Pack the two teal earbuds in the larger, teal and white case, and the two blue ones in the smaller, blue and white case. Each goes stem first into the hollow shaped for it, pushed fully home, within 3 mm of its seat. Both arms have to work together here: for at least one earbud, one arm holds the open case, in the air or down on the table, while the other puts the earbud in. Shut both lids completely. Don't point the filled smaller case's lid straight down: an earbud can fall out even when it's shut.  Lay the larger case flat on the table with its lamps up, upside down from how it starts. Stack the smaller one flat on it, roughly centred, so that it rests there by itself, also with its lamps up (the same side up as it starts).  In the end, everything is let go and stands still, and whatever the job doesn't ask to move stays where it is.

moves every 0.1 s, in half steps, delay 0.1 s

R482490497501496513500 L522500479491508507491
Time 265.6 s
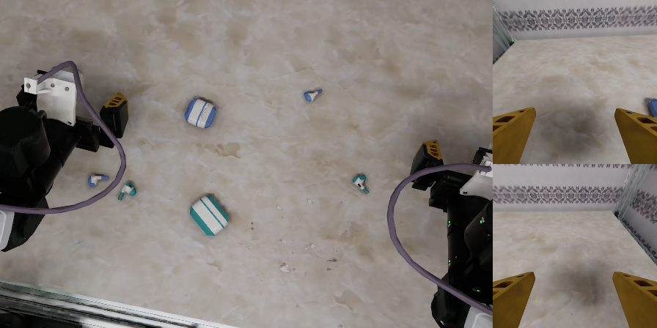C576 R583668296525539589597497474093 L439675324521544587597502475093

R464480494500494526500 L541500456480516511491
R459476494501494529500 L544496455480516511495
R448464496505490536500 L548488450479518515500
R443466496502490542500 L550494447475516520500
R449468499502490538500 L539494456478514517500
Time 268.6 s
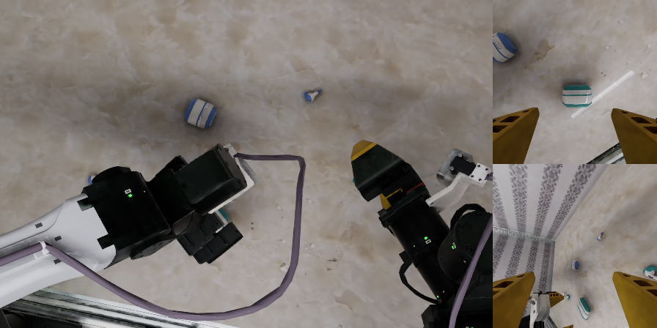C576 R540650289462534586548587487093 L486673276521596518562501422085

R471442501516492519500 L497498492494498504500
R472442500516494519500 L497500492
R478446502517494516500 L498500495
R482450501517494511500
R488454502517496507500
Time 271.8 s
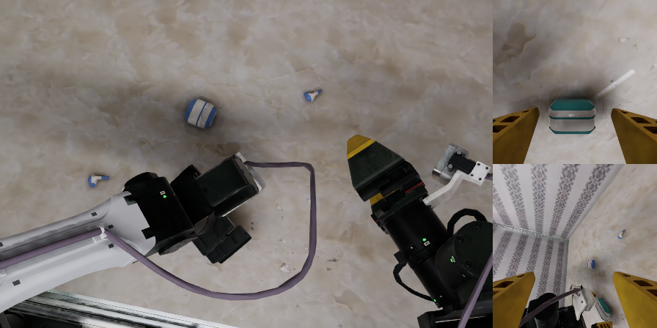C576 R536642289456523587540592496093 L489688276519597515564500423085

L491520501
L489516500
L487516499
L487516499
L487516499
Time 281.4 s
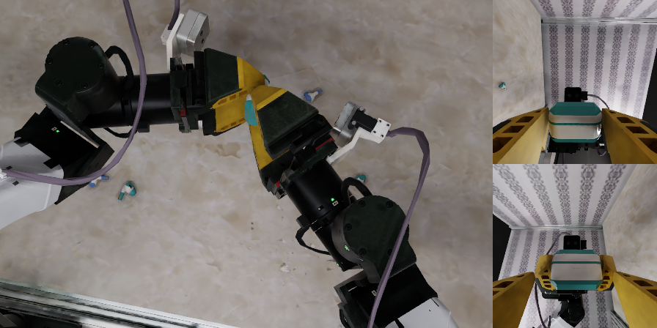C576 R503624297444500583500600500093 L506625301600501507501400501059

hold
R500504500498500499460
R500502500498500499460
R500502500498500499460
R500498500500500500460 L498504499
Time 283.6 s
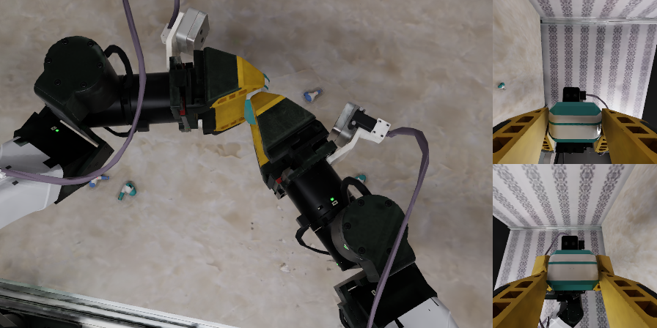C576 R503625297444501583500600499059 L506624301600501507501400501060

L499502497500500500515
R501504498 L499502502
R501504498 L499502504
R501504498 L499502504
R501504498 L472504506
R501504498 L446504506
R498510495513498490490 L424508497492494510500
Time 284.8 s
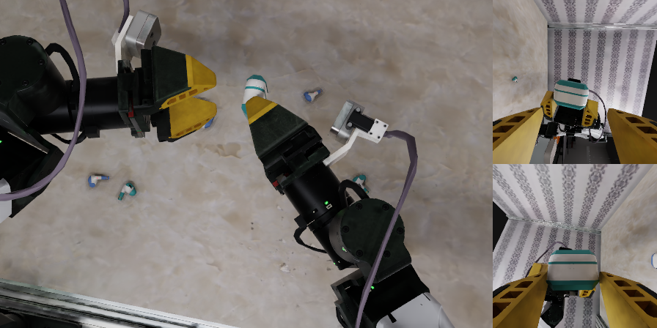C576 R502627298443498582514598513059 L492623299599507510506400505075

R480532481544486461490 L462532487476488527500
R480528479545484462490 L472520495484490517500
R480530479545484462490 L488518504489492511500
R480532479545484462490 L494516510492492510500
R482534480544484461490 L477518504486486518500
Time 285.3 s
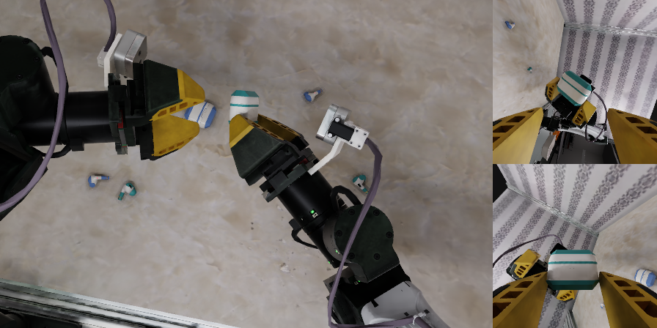C576 R499632296438493578534587536059 L488627296598518511516402515075

R485534479544484461490 L462522498479480530500
R487534478544486461490 L454516492474478537500
R486536477544486460490 L452510489474476539500
R486538477544486460490 L458514487470476542500
R486540477544484460490 L458526485465476544500
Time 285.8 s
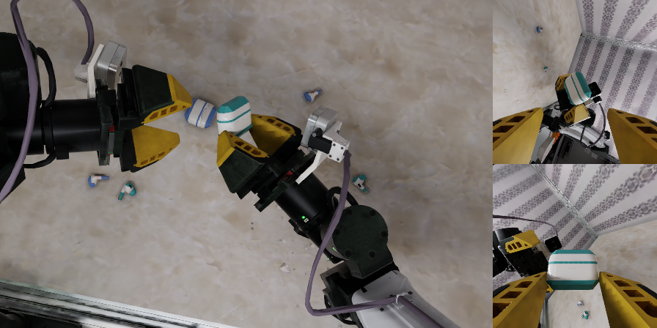C576 R497637295431489572550565557059 L482630295592535517530409529075

R488542476542484461490 L467526485464476546500
R488544476542486461490 L473524482464476546500
R486544475542486461490 L485524479464478546500
R486546475542486461490 L492528482462476547500
R488546476540486460490 L500534485459474548500
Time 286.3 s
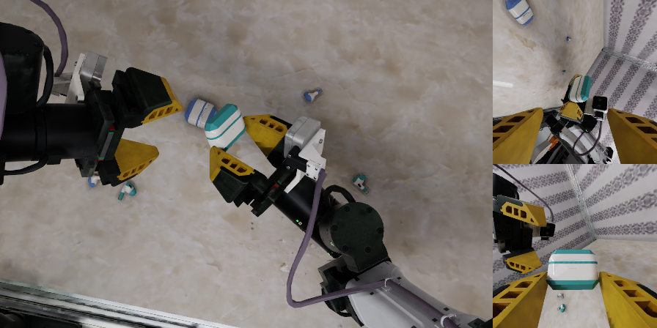C576 R494642294425489565558536573059 L479631292578559520545424547075

R490546477540486460490 L503534486457472547500
R490544477542486461490 L509530484459470548500
R488548476541484458490 L513528484459468548500
R487548478540486460490 L518526483461468549500
R487548478540486460490 L520528482460468551500
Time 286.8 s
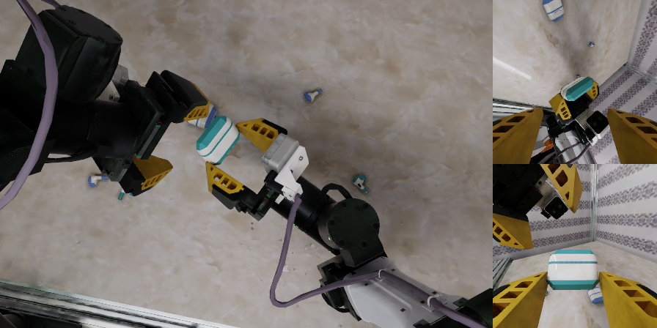C576 R492647292419492558558503581059 L484634290559579513555448565075

R490542483527488470490 L521532480460468551500
R493534484515490480490 L517536479463470548500
R496528488504492489490 L505536476468472541500
R497526490499492493490 L493538480478478532500
R497526490496492494490 L485538483483484526500
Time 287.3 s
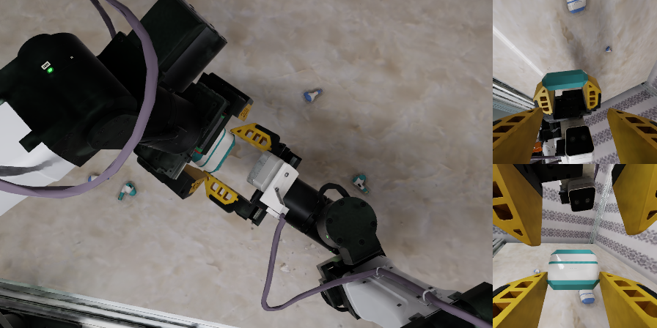C576 R491649291417494555555482582059 L494637288541591504555471578075

R499526491495494496490 L487536490488488519500
R499526493494496498490 L492536493491490516500
R500522496494496498490 L494540493491492516500
R501512496 L497544492491494516500
R501502496 L497548492491494516500
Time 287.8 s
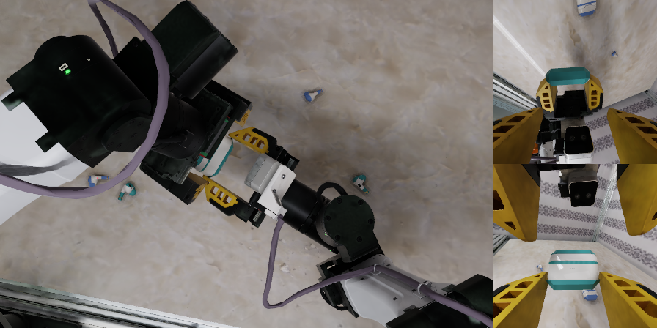C576 R491652290415497552552482583059 L493639287537593503553476581075

L496546494492494514500
L497538497493494512500
L498530499496494511500
L500528500496494511500
L498528499496494511500
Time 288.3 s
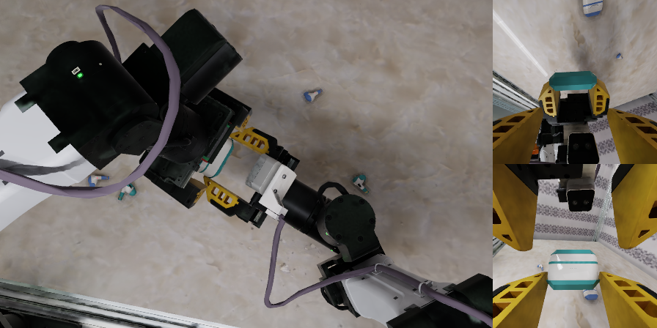C576 R491652290415497552552482584059 L493641287535593501553479582075

L498528499496496511500
L498522499496496509500
L496514499498496506500
L496506499
L497502497
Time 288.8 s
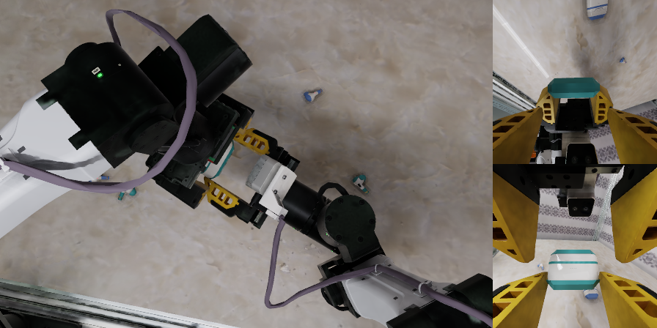C576 R491652290415497552551482584059 L493645287532595501552482583075

hold
hold
hold
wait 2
L497498501499500497460
L497498503497500497460
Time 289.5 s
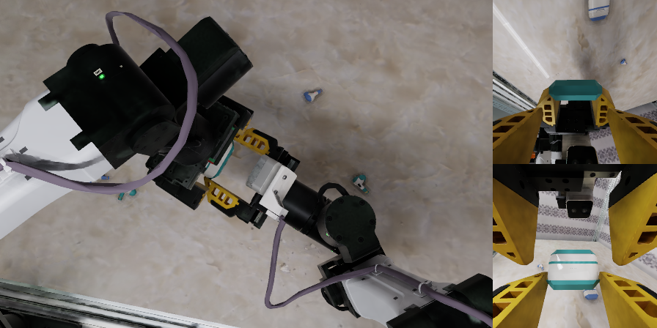C576 R491652290415497552552482584059 L493645287531595501552483584065

L494498504498500495466
L496496505496500494486
L493496506497500492493
L496490509496500490500
L494496510497500490500
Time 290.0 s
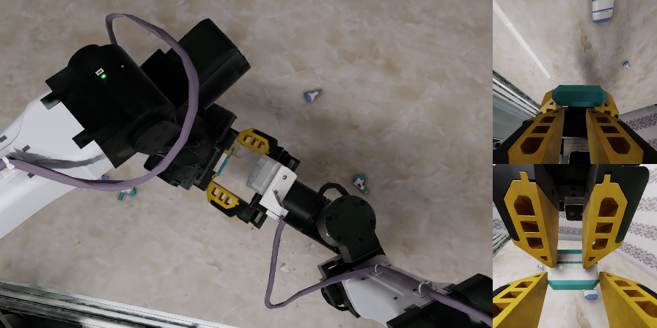C576 R491652290415497552552482584059 L492647287530595499551485585022

L493496512498502488500
L494496509499502491500
L494490510501502492500
R500496500 L490486513505502493500
R500496500 L486486514504502495500
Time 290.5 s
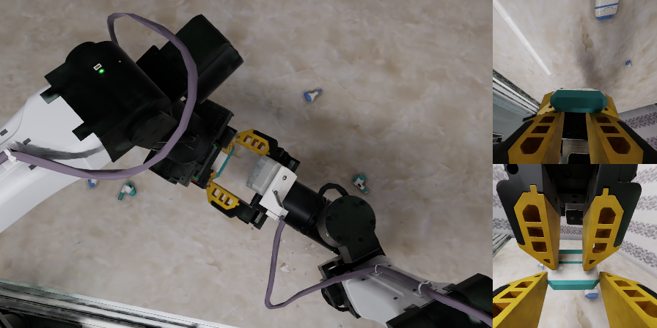C576 R491653290415497552551482584059 L492648287533594496551486585022

R500496500 L479482515
R500496500 L474478517
R500496500 L469478522506498496500
R500496500 L464480526507498499500
R500496500 L458486530507496499500
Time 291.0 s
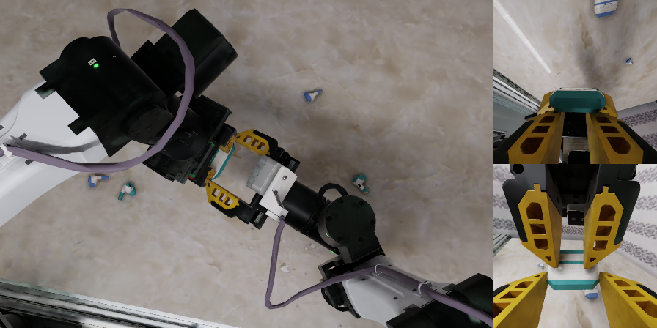C576 R491653290415497552551482584059 L492648287536593494552485584022

R500496500 L455492531508496501500
R500496500 L452502533507496503500
R500494500 L454510533509496506500
R500490500 L455512531508498507500
R500486500506500502490 L458512530508498507500
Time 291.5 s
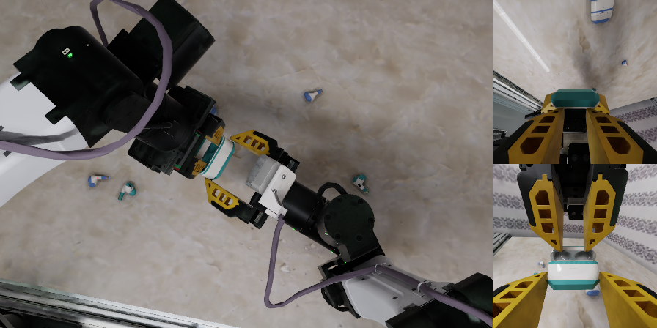C576 R491654290415500552552484584059 L488647290538592495551484584022

R500482500507500503490 L458504528508498507500
R498480499507500503490 L459500527506498507500
R498480499507498503490 L468498520507500505500
R498484499506498502490 L472484510
R498496499 L472470506
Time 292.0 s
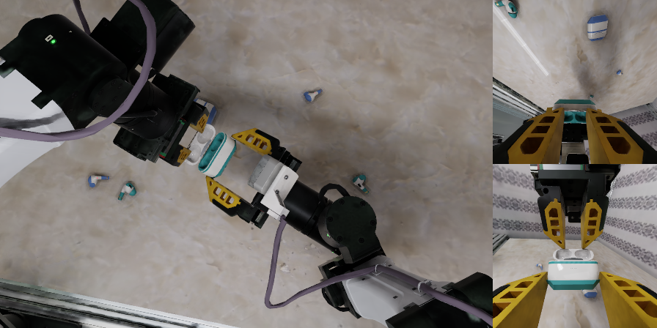C576 R492653290415497553553482583059 L483648294536593498549483585022

L475470503
L475470503
L480472503
R501504503 L487472501
R500506504 L490472503
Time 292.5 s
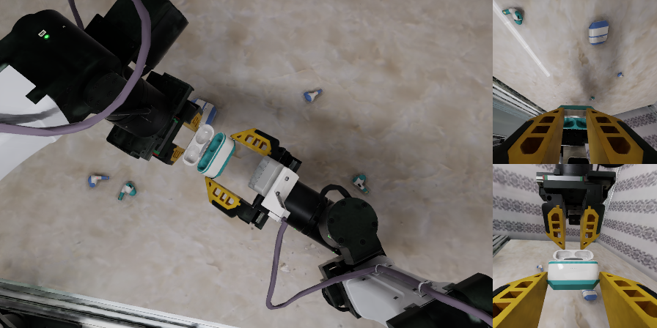C576 R491651290415495552552481583059 L481648294535594497550484585022

R499508504 L490470503
R499510502 L493474501
R499512502494500498490 L496480500
R501514503494502498490 L497486497
R499512502 L498490499
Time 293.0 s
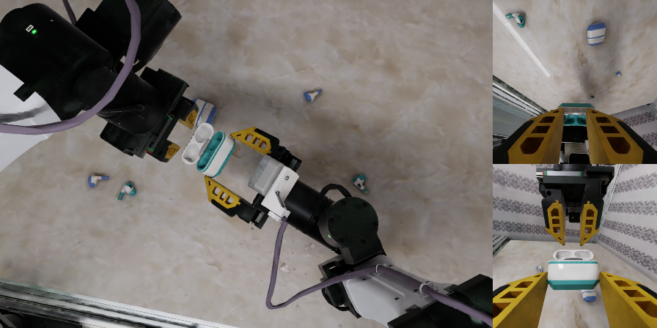C576 R491651290415495552552481583059 L480646295535594498551483584022

R499510502 L500494500
R501508503
R501506503
R502504501
hold
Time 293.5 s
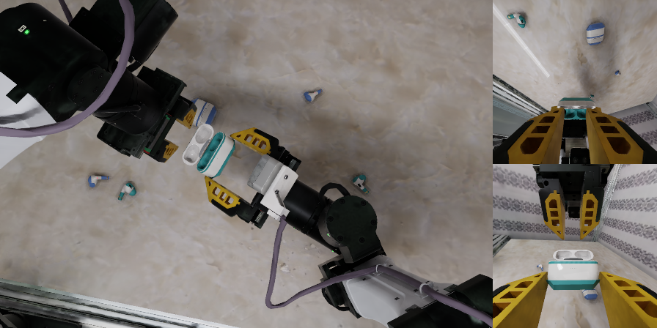C576 R491652290415497552552482583059 L480645294535594498551483584022

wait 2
R522468515500510504490 L486476497501506503521
R544436529503520510490 L471452491503512503521
R554412541505528515490 L455470488503522508511
R559408547504532517490 L440504482504530512500
R550426548500530515490 L437534481500536515500
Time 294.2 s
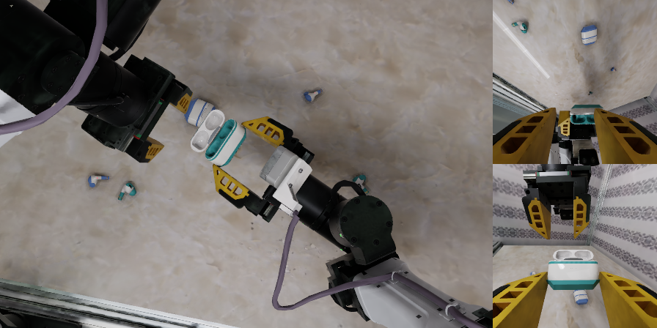C576 R496642293419491558558481579059 L477638295536593500555479581042

R538438556498532514490 L435552480500540517500
R531438567500536517490 L434558482499544519500
R527444562500534515490 L443550481500540517500
R515450571500534517490 L447544483500542515500
R503456577500534517490 L449542482501544513500
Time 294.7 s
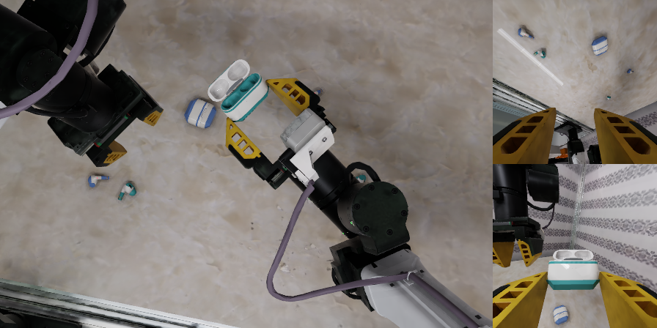C576 R501630303432483571573485566059 L466644294528596496572481566042

R492462579500532517490 L449540482500540515500
R479488584497530514490 L452540481498542514500
R475510589491530511490 L456540480498542514500
R475516589492528510490 L459540479497542514500
R473514588494528510490 L463540481494542515500
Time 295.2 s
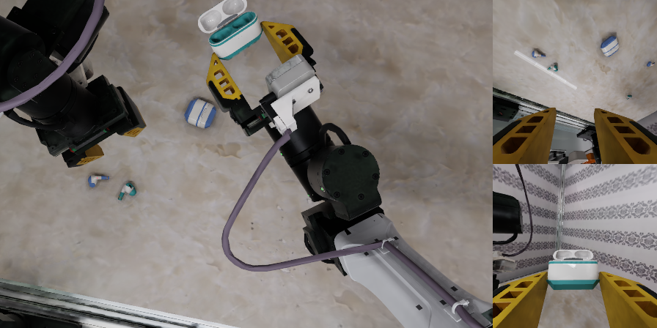C576 R497619317447473580585490552059 L458648293521597494587484547042

R470512589494528510490 L466540482494542515500
R469514587494526510490 L469540481494540515500
R467518586494524509490 L472548478490540515500
R467520588493524508490 L474550479490542515500
R467526586493522506490 L478552480488540514500
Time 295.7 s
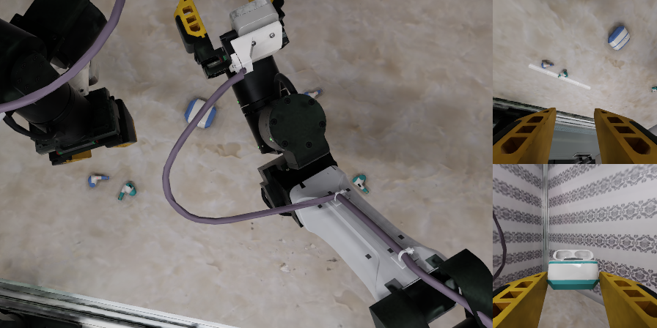C576 R491615333461467586592496540059 L454651292515599492596487524042

R476534559490516503490 L482564480487546516500
R487542533490512498490 L489574480484552517500
R495544517491508496490 L495590481482556519500
R495538513493504497490 L503596482482560517500
R491536511493502497490 L507598483486558514500
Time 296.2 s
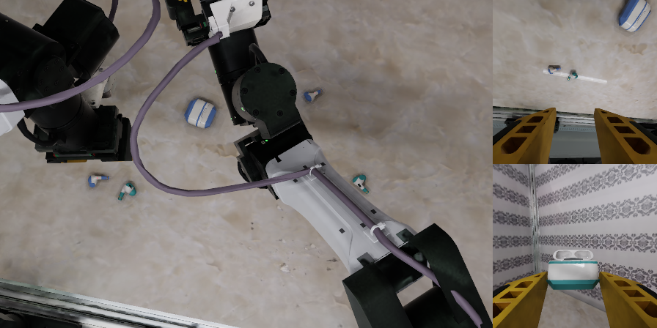C576 R488614341469467589594500533059 L452658290505599486600494498042

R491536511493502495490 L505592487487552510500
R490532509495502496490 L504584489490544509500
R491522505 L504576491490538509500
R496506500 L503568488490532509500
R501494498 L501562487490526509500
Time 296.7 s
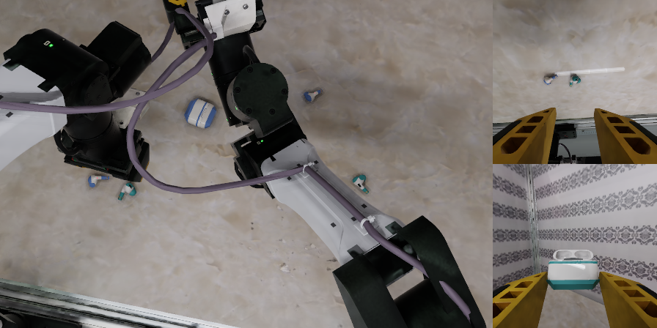C576 R487620342469470590595499532059 L453669289497598482596497471042

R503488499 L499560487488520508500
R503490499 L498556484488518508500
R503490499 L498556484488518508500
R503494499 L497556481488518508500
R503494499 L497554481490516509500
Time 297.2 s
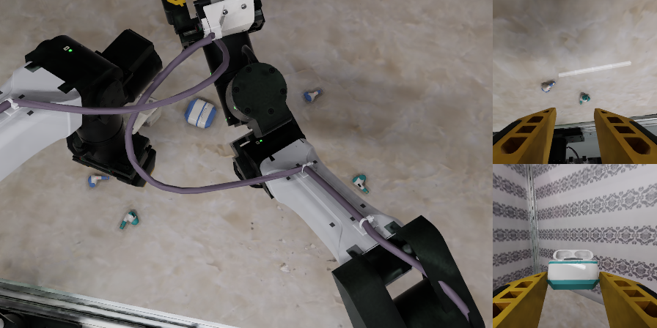C576 R487619342469470590595499532059 L454673289495598481592497461042

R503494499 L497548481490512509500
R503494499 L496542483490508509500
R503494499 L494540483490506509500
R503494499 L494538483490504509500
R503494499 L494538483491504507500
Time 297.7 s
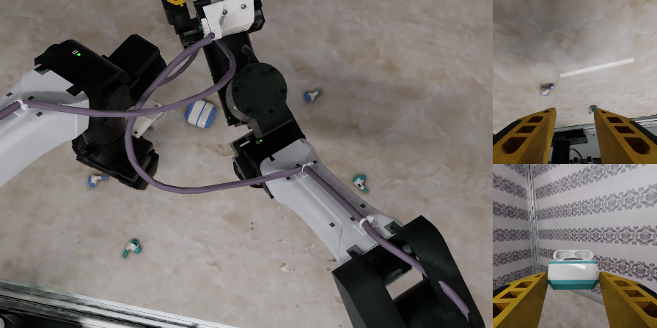C576 R487619342469470590595499532059 L454675289494598481590497457042

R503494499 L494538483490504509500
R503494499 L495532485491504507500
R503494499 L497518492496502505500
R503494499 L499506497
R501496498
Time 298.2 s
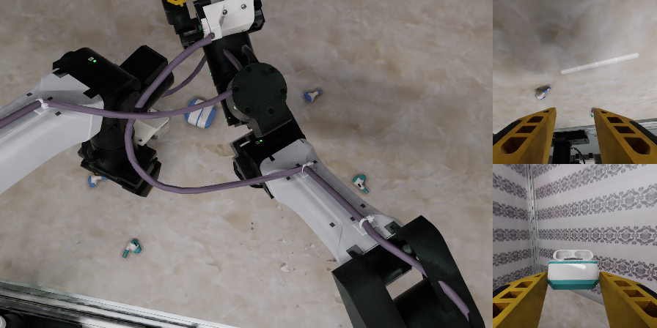C576 R487619342469470590595499532059 L454680287490597477590499456042

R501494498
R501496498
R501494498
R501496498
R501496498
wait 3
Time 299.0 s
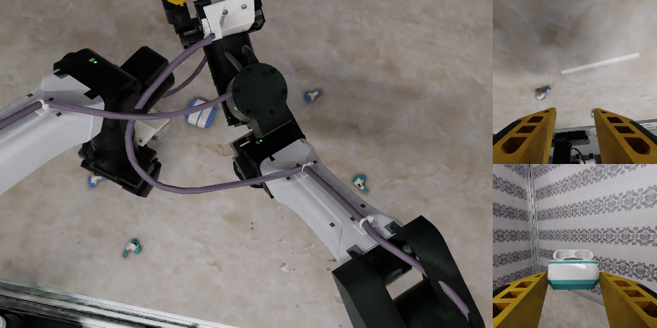C576 R487619342469470590595499532059 L454680287490597477589499455042

hold
L504498469
L507498440
L513496425
L516484450507498494500
L520484467507494492500
L518488473506492491500
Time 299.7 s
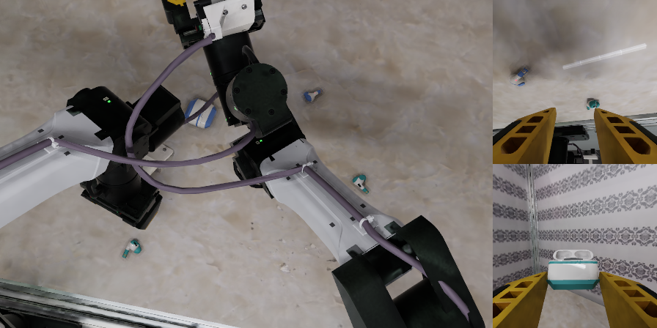C576 R487619342469469590595499532059 L454681275485596475588501452042

L515492467505492493500
L517490468503494493500
L517488474504494491500
L518488481504492491500
L516488483502492490500
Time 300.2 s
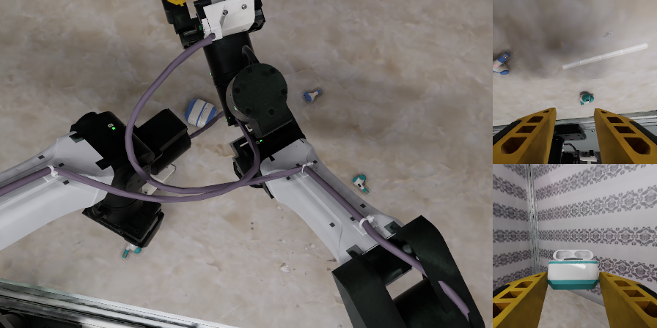C576 R487619342469469590595499532059 L455681269484596477588503452042

L518488483501494492500
L516490481501494492500
L516490481501494492500
L514490486501494492500
L513488494502494490500
